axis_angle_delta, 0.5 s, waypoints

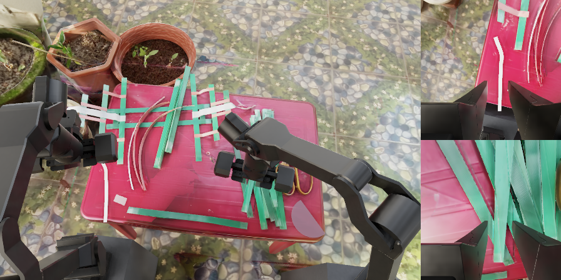R 242 -41 28, -3 -3 -100, -16 -99 4, 27. L 210 358 131, 11 2 -99, 27 -96 1, 23. Camera -23 53 794, 44 3 -90, 11 -99 2

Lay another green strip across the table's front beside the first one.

right position: -0.1 -0.1 -1.7; rotation: -0.67 -0.41 -0.62 0.4; gripper: 2.7
left rotation: -0.63 -0.73 0.26 0.1; gripper: 2.3
